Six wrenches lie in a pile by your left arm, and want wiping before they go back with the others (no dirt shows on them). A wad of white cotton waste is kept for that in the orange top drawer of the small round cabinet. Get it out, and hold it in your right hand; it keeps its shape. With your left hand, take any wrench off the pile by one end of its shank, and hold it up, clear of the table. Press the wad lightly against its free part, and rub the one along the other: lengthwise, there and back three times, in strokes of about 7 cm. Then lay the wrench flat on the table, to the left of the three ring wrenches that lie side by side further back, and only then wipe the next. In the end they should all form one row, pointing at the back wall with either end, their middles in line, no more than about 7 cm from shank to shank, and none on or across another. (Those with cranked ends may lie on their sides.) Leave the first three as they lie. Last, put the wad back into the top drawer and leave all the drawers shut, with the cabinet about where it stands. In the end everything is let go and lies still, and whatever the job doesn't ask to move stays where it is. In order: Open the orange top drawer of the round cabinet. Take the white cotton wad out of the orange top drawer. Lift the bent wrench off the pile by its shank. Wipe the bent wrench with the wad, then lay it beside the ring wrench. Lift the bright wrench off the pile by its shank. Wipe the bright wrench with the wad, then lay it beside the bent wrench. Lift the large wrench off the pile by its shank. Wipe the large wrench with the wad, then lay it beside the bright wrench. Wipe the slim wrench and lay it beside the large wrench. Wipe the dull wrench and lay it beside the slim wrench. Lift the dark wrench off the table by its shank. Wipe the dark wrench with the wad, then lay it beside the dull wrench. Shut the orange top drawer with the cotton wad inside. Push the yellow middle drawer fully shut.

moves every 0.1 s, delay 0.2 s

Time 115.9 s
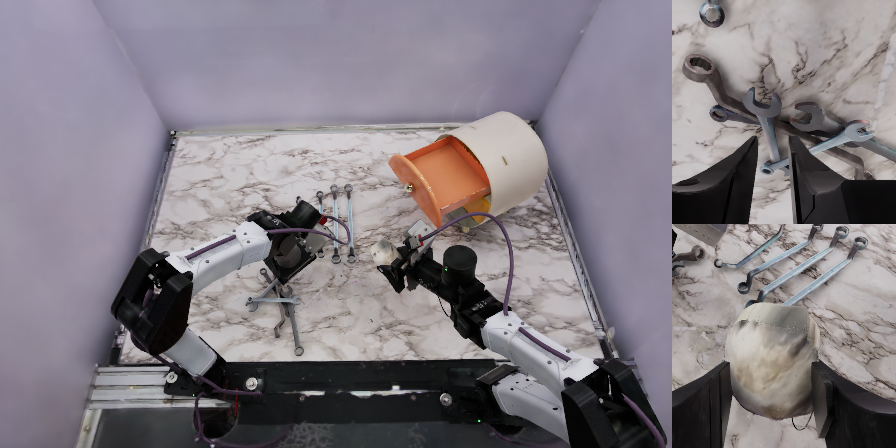C559 R522702353431524568570499571054 L462725349508597522557513419025

L518484471504551482500
L518484477503543484500
L516486481503536486500
L514486487502525489500
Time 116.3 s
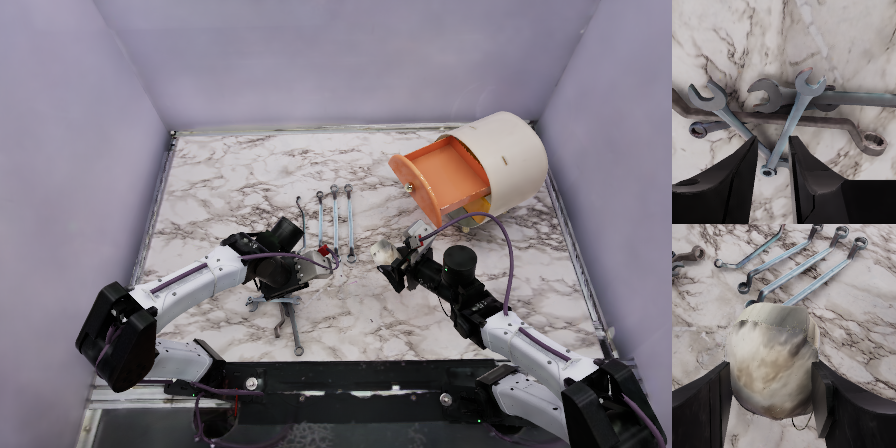C559 R522702353431524568570499571054 L463724340528595513519508402025

L510487491502517492500
L509487495502511493500
L508487497502507493500
L508487497502506493500
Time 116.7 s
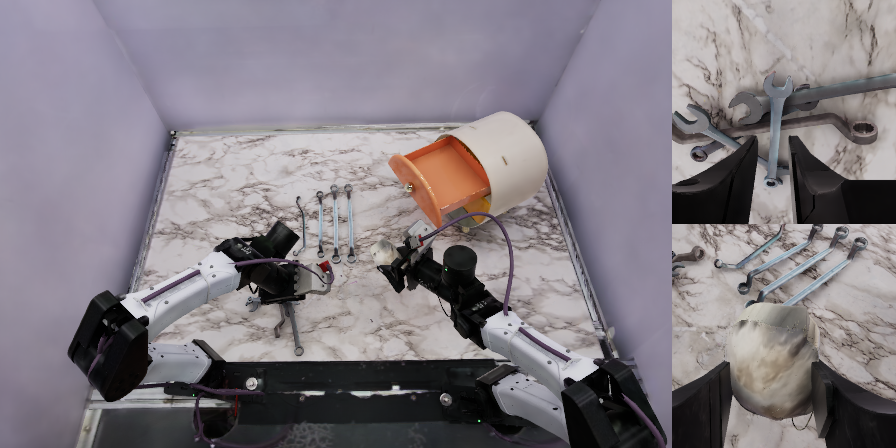C559 R522702353431524568570499571054 L464724337534594507502507400025

L508487497502505494500
L507488498502504495500
L505491499502503496500
L504495500501502498500
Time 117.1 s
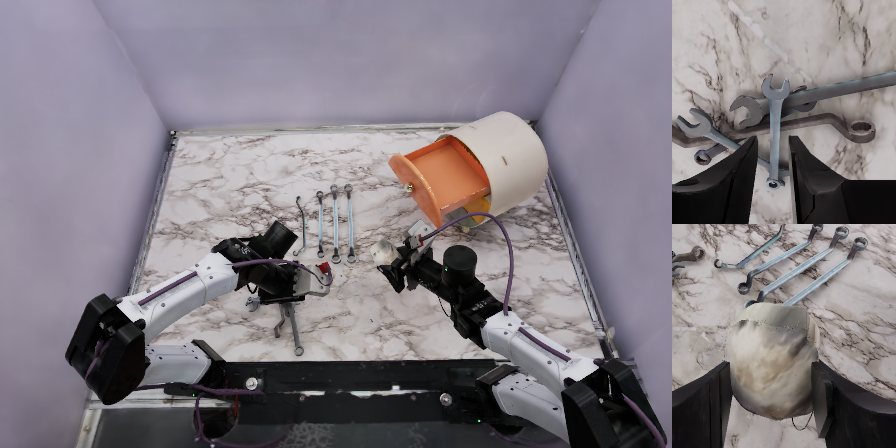C559 R522702353431524568570499571054 L465722337537592507499508400025

L503497500
L502498501
L502498501
L502498502
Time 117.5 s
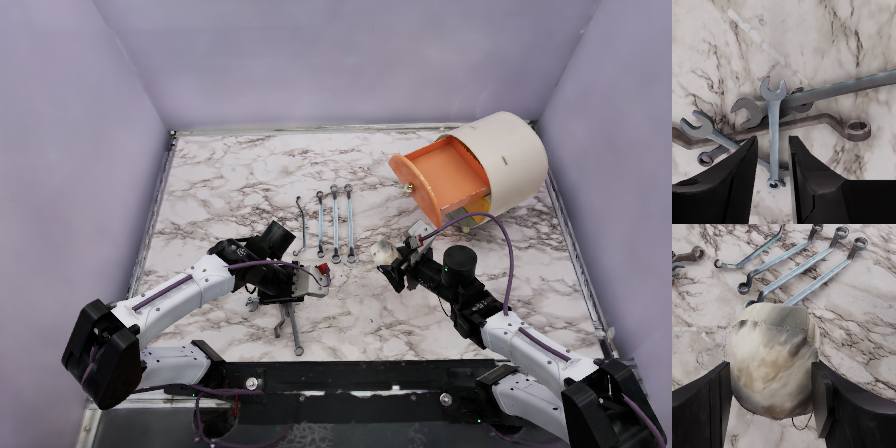C559 R522702353431524568570499571054 L466721336539592507498508400025

L502498502
L502498502
L502498502
L501498502
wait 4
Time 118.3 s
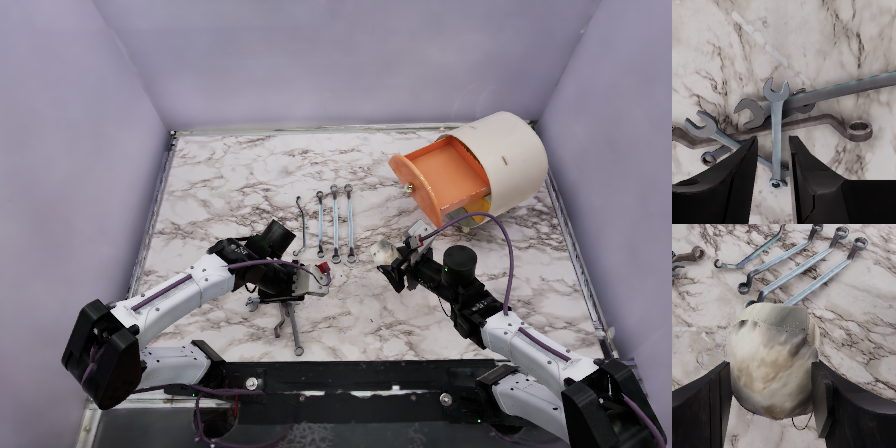C559 R522702353431524568570499571054 L466721337540592507498509400025

L502506503500499499500
L505511505
L507519505499500499500
L508525504498500499500
L505526501
L503525497
L501521494497500499500
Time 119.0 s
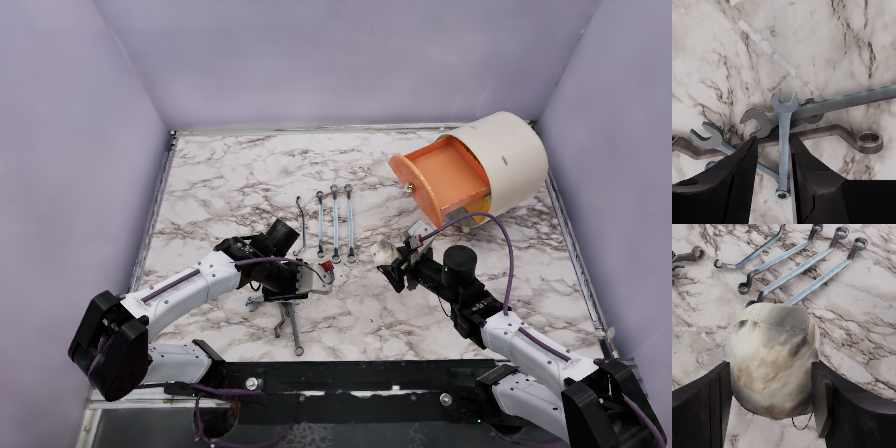C559 R522702353431524568570499571054 L468725339539592507498508400025

L501519494497500499500
L500516494497500500500
L499514493497500500500
L499511493497500499500
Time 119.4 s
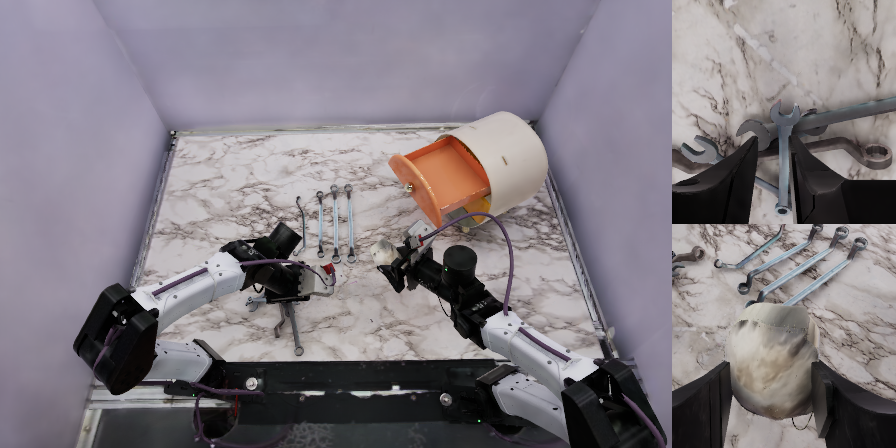C559 R522702353431524568570499571054 L468728339539592506498508400025

L499510493
L498510492497500500500
L498510492497500500500
L498508493
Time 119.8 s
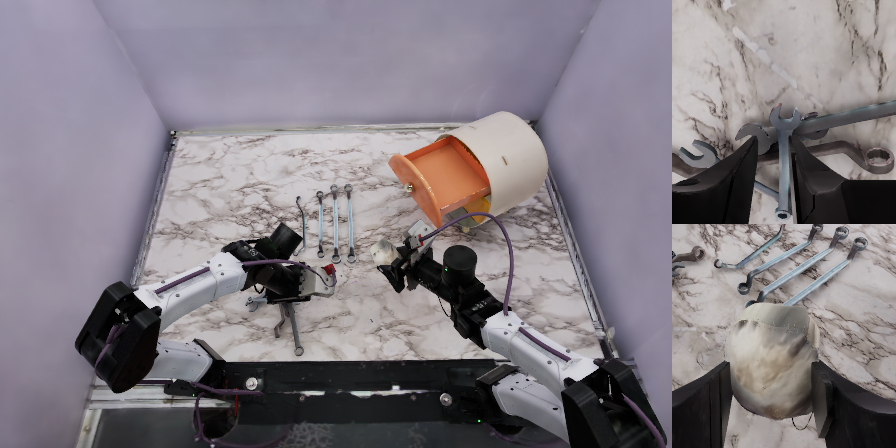C559 R522702353431524568570499571054 L469729339540592506497508400025

L500505496
L501502499
hold
hold
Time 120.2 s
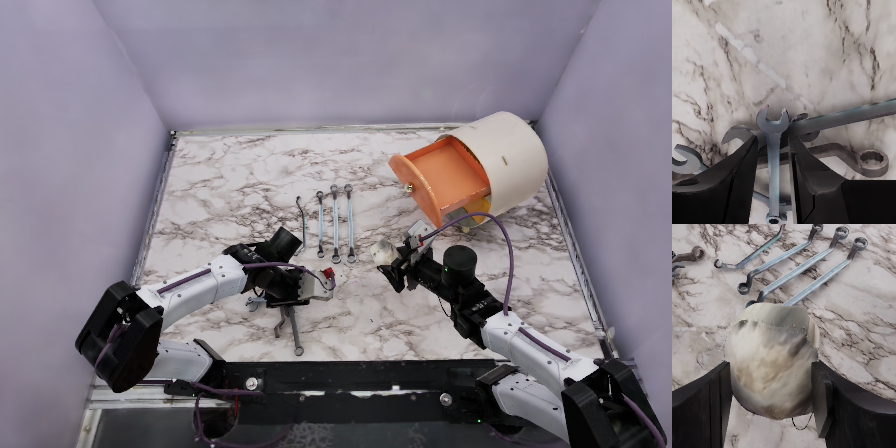C559 R522702353431524568570499571054 L468731337539592504497506400025

hold
hold
L499500499500500500475
L499500500500500500475
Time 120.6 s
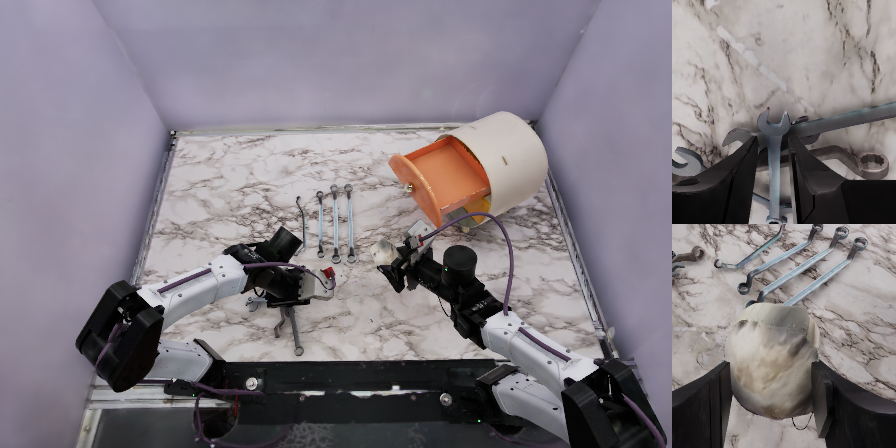C559 R522702353431524568570499571054 L468731337540592504498506400025

L499500500500500500483
L500499500500500500493
L500499499500500500493
L500499500500500500493
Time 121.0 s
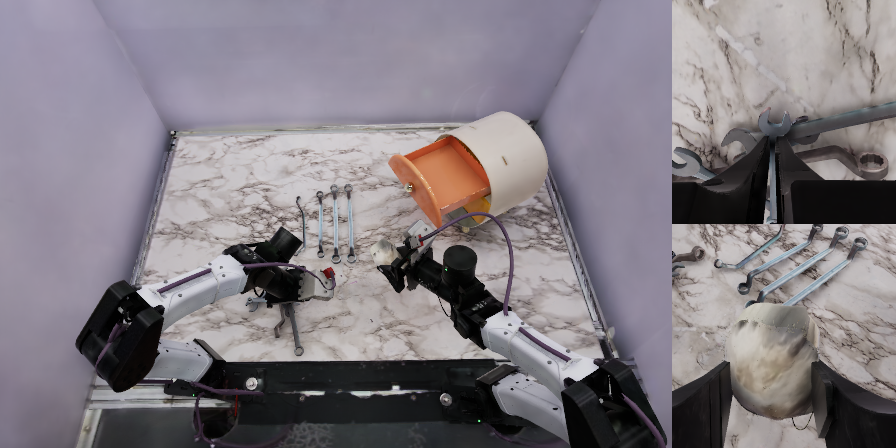C559 R522701353431524568570499571054 L468731337540592504498506400008

L500491500
L500484500
L502465502499498500493
L504446506499497500493
L517439523497489500493
L524445534494482501493
L530462542488474504493
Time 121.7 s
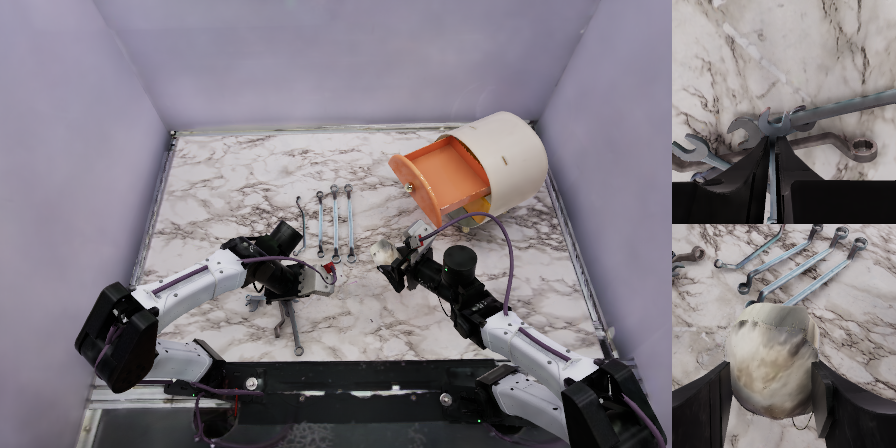C559 R522701353431524568570499571054 L470720339540591505500505400008

L531477548483468505493
R494500505502501502500 L530481550482464504493
R488499509505501504500 L528478552484463503493
R473508517507503507500 L526477549485464501493
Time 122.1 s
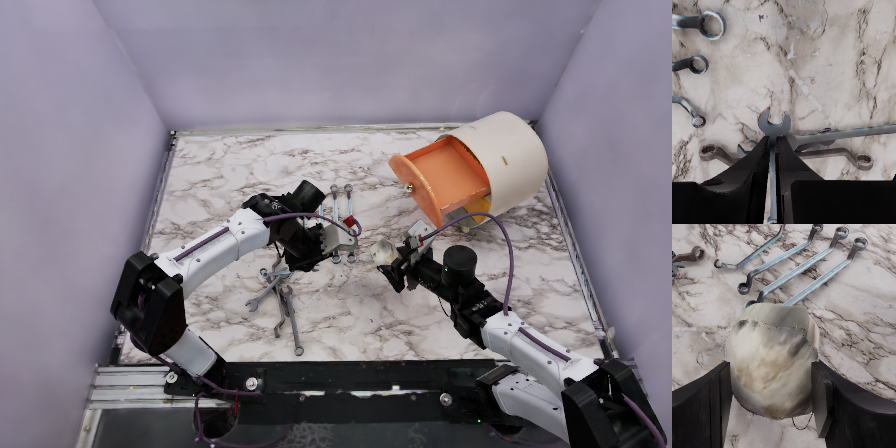C559 R522701353431523568570499571054 L483712354538593502523493403008

R461519523508504509500 L525477545486466500493
R450525530509506511500 L521480539486469499493
R447521535511508513500 L518482534486471499493
R452502537514509514500 L512485525488476499493
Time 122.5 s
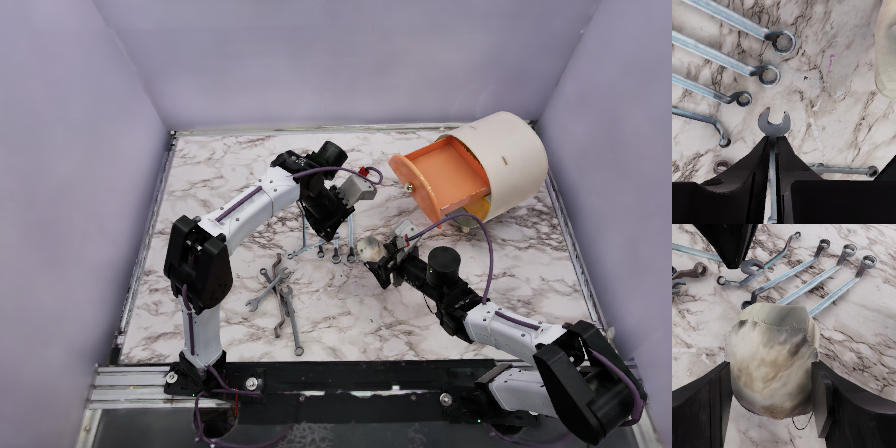C559 R511709357429519568569499572054 L495706371538592503551482416008

R455483538516509515500 L507486518490481499493
R469474530514509514500 L500490507493487500493
R480479521510507511500 L496491502495492500493
R493490511504505506500 L493493500497495501493
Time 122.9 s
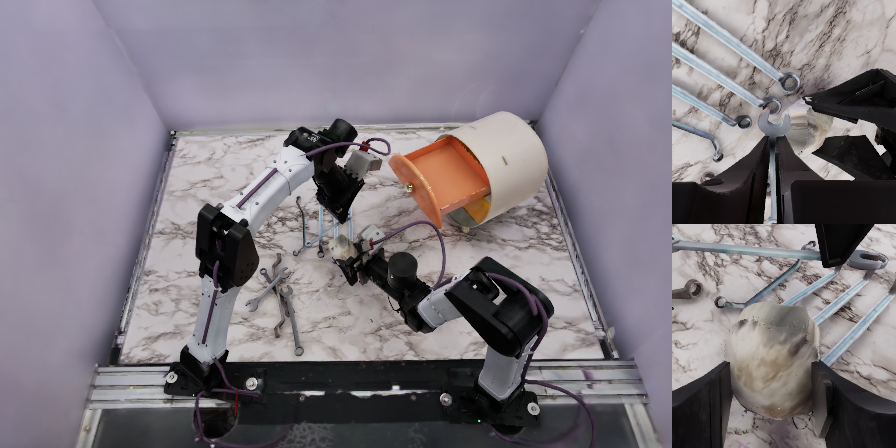C559 R495713367432506573573498569054 L500704379539592503565474429008

R500499506501504503500 L494493502499496500493
R502503503499503501500 L495493504
R501505502 L496493505
R501506501 L496493505
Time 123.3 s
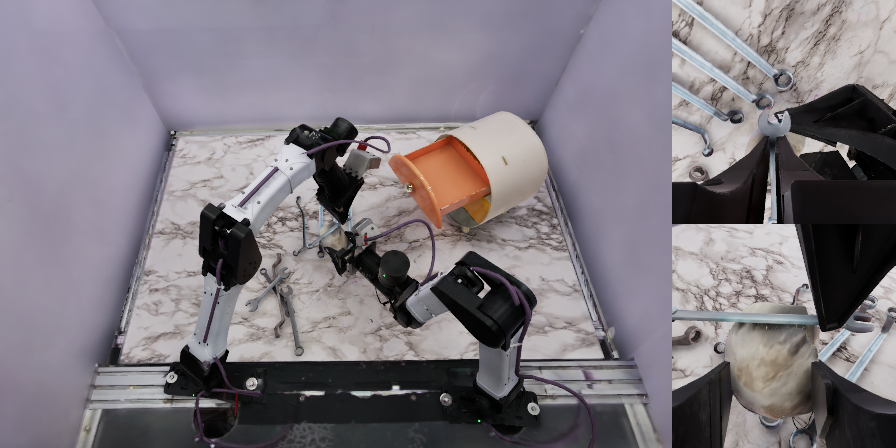C559 R493709369434499575575498566054 L500704378538592501568473432008

R500506501 L497494504
R500506500 L498496502
R500506500
R500503500
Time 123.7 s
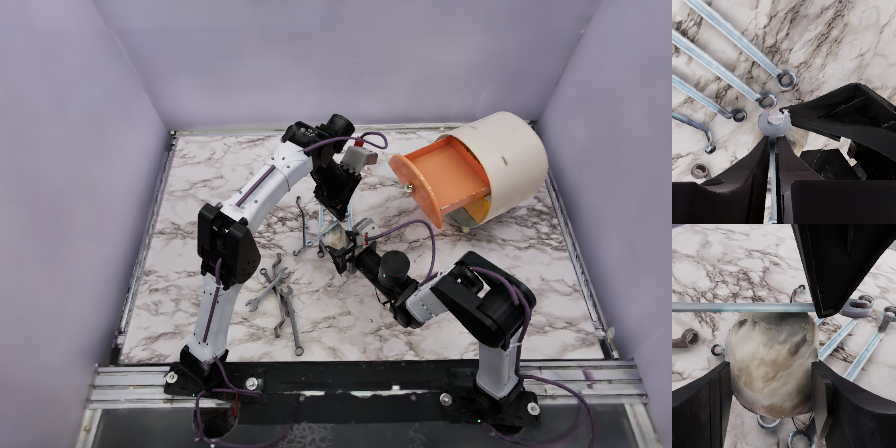C559 R494710370435499576576499565054 L499702379539592502569473433008

hold
hold
hold
R501491498
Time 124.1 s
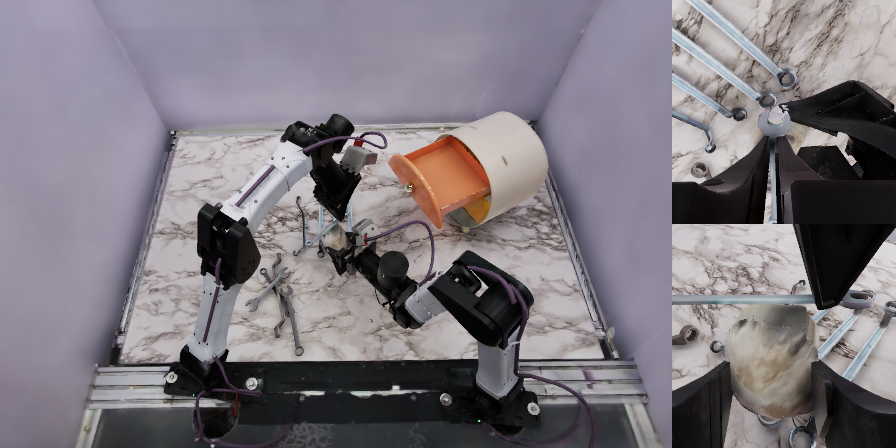C559 R494711369435500576576499565054 L499702379539592502569473433008

R501482496
R502478497
R503474497501501500500
R499480495501500500500
R495489492500498500500
R476489475501491500500
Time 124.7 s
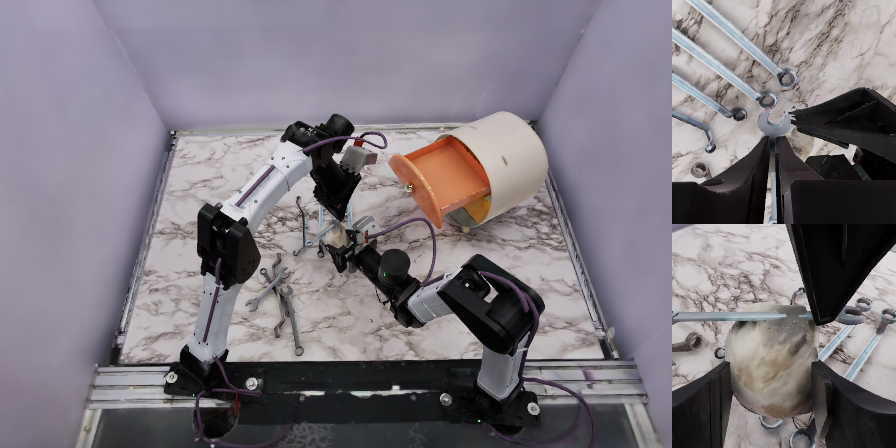C559 R494707369435501576576499565054 L499702379539592502569473433008

R459487458501485501500
R455487453501483501500
R459485458501485501500
R488485487502494501500
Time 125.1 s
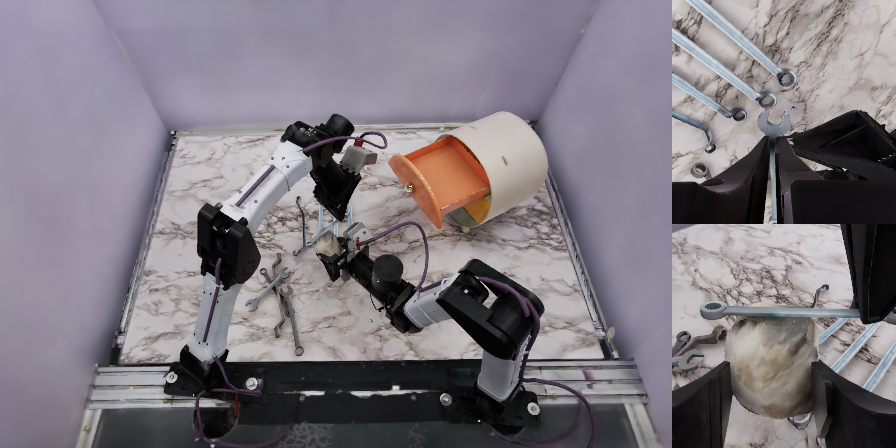C559 R484707359427502568568499573054 L499702379539592502569473433008

R509485509502502502500
R535487534502511502500
R552488550502517502500
R554489551502518502500
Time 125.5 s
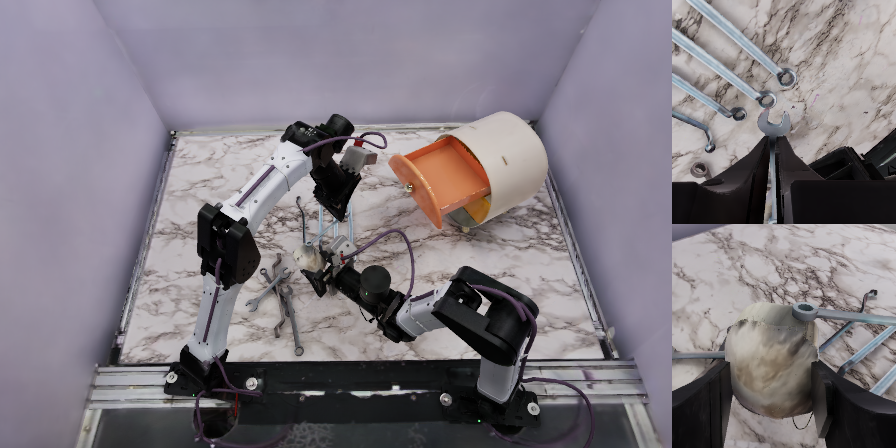C559 R481707356424502565565499576054 L499702379539592502569472433008

R548488543502516502500
R520488514502506502500
R497487492502498502500
R473486468502489502500
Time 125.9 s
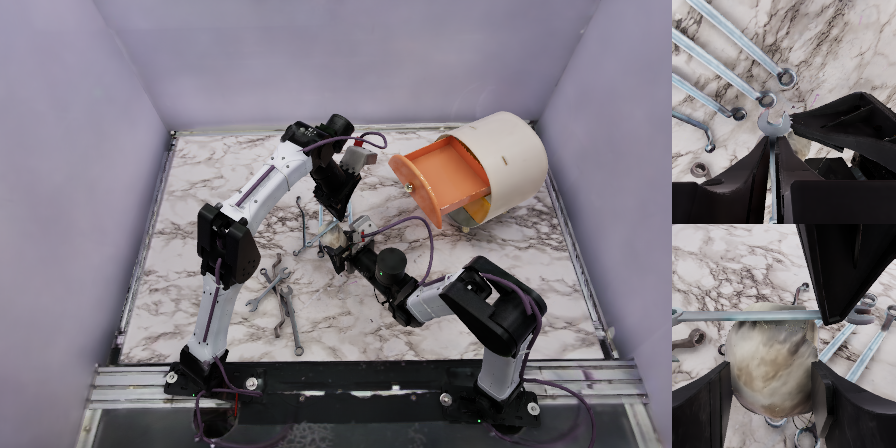C559 R494707370436503577577499564054 L499702379539592502569473433008

R457485452502483502500
R454485449502482502500
R461486456502484502500
R489486485502494502500
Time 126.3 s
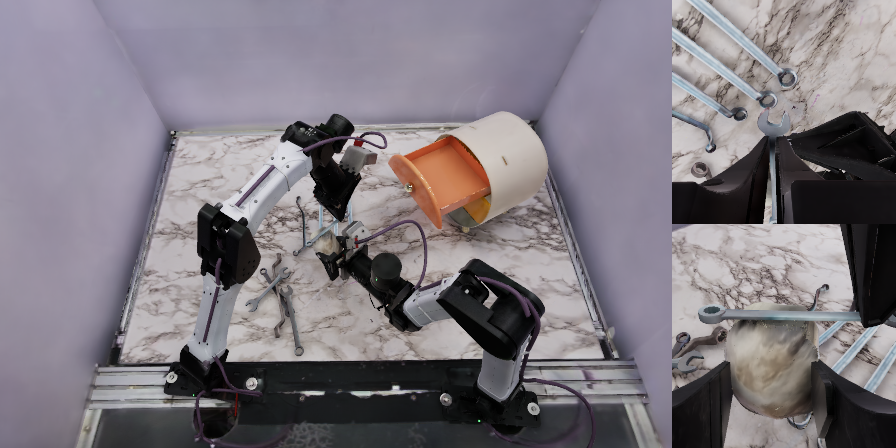C559 R484707359427502569569499573054 L498702379538592502569473433008

R509486507503501502500
R533487532502510502500
R550488549503516502500
R553488550503518502500
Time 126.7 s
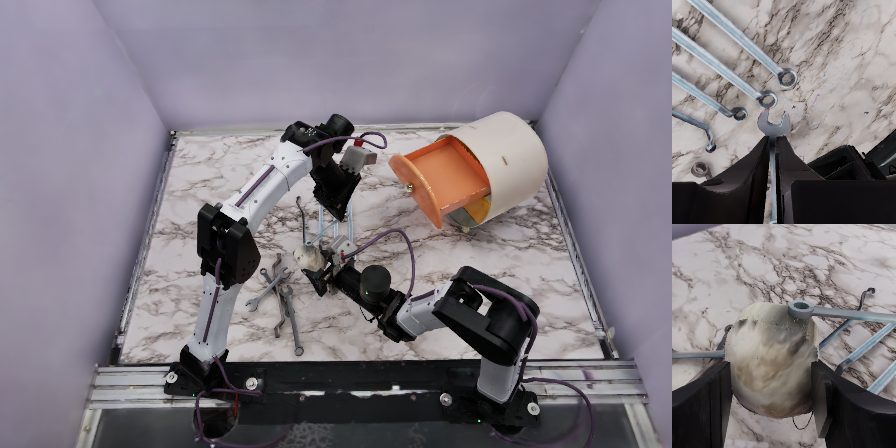C559 R481707356425503566566499575054 L499702379539592502569473433008

R547489542503515502500
R519488513503506502500
R497488492502498502500
R472488468502489501500
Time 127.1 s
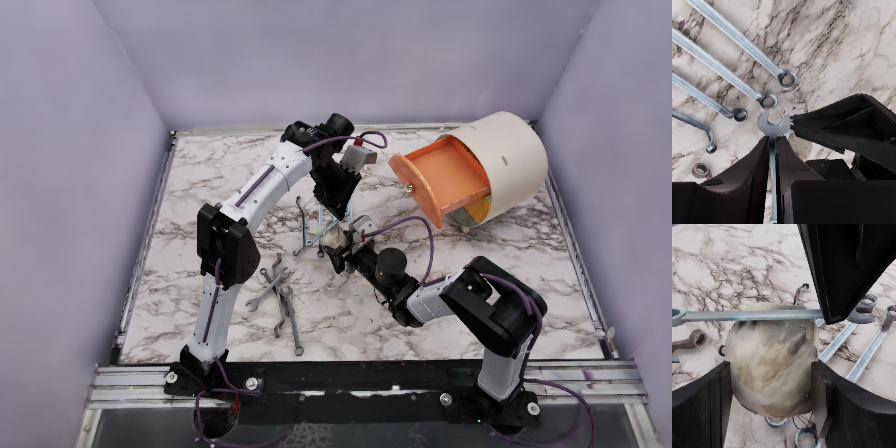C559 R494707370436502577577499564054 L499702379539592503569473433008

R457488452502483501500
R454488449502482501500
R462488456502484501500
R489488485502494501500
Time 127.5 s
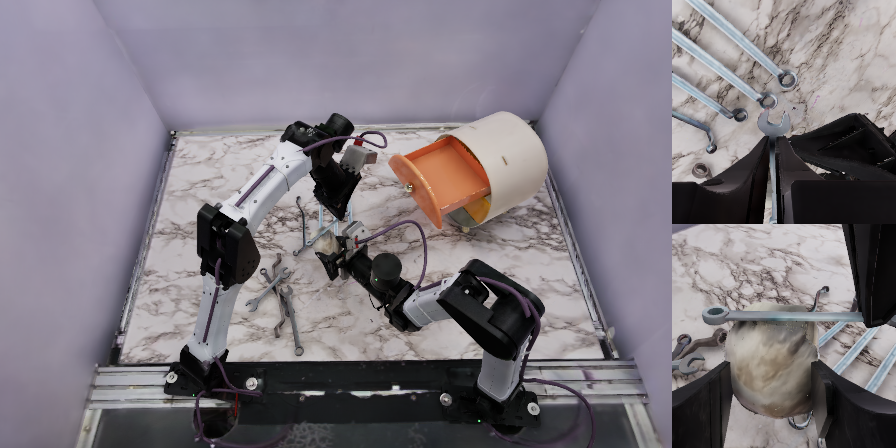C559 R484707359427502569569499573054 L499702379539592503569473433008

R509487507502501502500
R532488531502510502500
R550489548502516501500
R553490550502517501500
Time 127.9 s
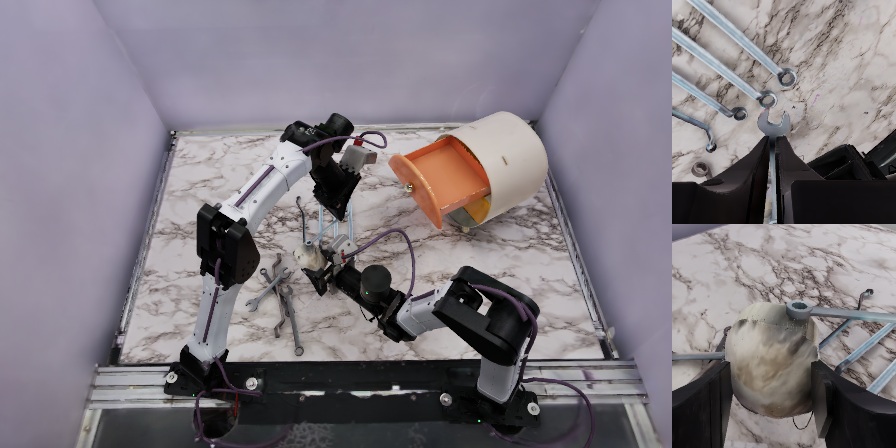C559 R481707356425502566566500575054 L499702379539592503569473433008

R548490542502515501500
R525503520502508501500
R509516504502502501500
R503516499
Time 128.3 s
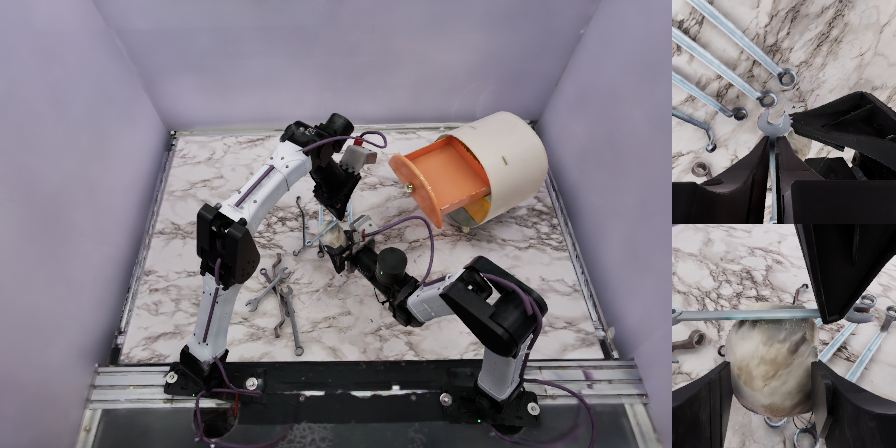C559 R494707370436502577577499564054 L499702379539592503569473433008

R504516498
R505506497
R505499496
R505502496
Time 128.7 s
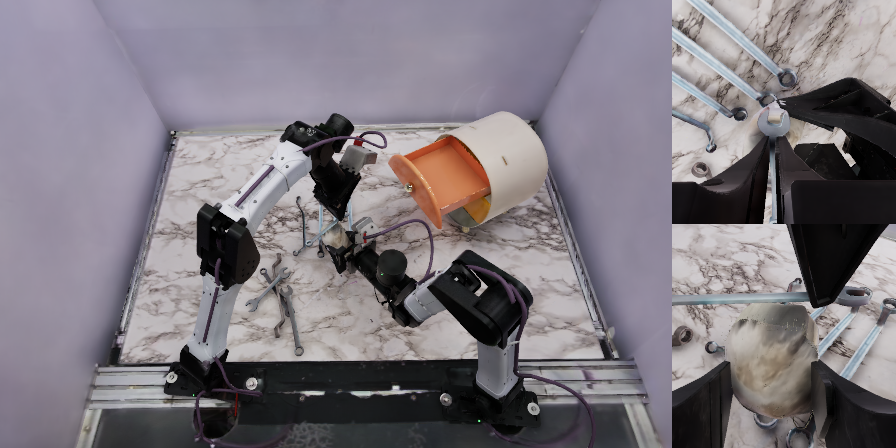C559 R494710371436500577577500564054 L499702379539592503569473433008

R505504496
R505504497
R503502498
R502499499
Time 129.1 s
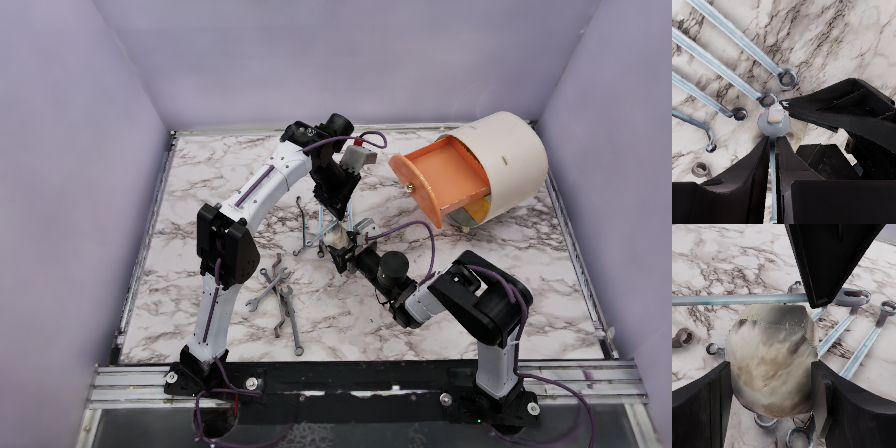C559 R495711370436500577577500564054 L499702379539592503569473433008

R501498500
R501497501
R501497501
R501497501
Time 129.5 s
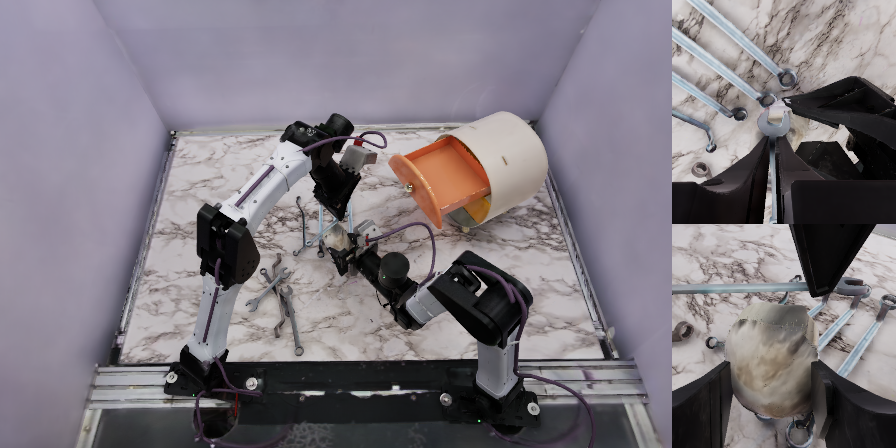C559 R495712370437501577577500563054 L499702379539592503569473433008

R501497501
R501497501
R501497501
R501497501
R500498500
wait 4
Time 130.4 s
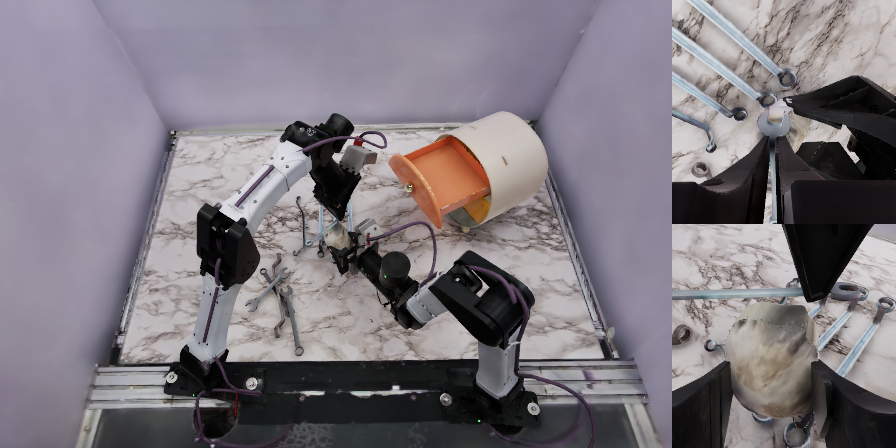C559 R495711370437500577577499563054 L499702379539592503569473433008

R506501498 L496503506501497500493
R513502496 L491506512503493500493
R529499488499499499500 L474514525506483502493
R542493482498498498500 L458517538510473504493
R550481472494495494500 L441516551514463506493
R549473465491492491500 L434514560518458507493
R540479463487490488500 L433516561518456509493
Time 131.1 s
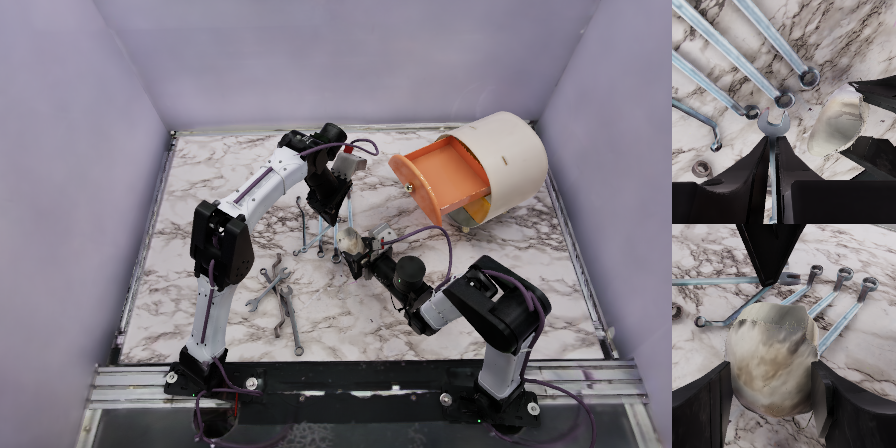C559 R508710365437503578578499563054 L488712383531595508581478446008

R533497462483489485500 L434519560517456510493
R522528468478490483500 L442519555514460510493
R514544475476492483500 L447518549512464510493
R505540484480494488500 L463527538507474507493
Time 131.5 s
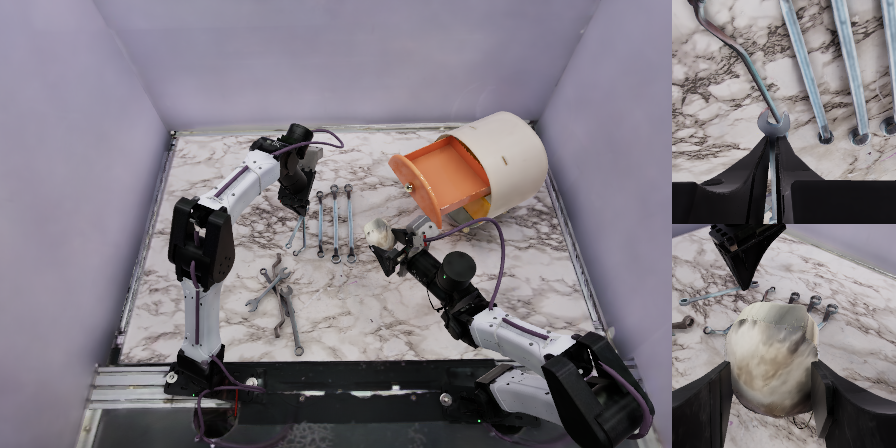C559 R521691357434504575574495567054 L469719396514595528597492479008

R500527490486496492500 L476541527501482506493
R499514496492497496500 L486546517499489504493
R498505500495498498500 L491543511499493503493
R498500502497499499500 L491530507500495502493
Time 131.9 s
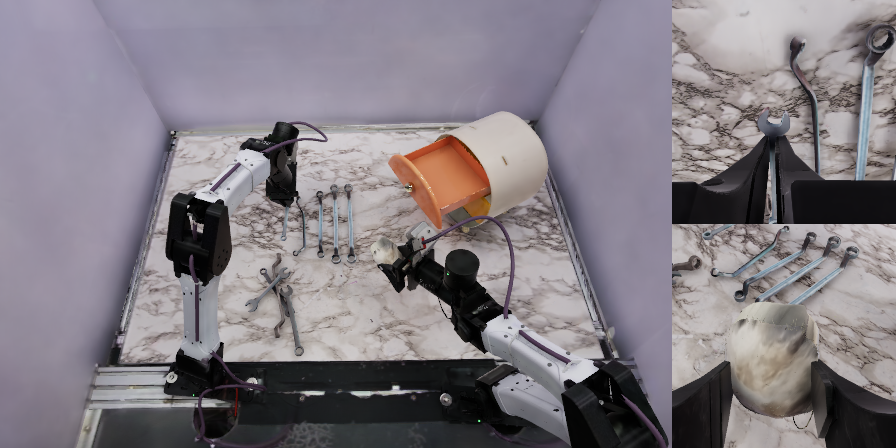C559 R523701352432522570571498570054 L461726404503595532600498498008

R498499503 L491519507501496502493
R498498503 L492513508501496502493
R498501502 L491512507501496502493
R499504501 L491511506500496502493
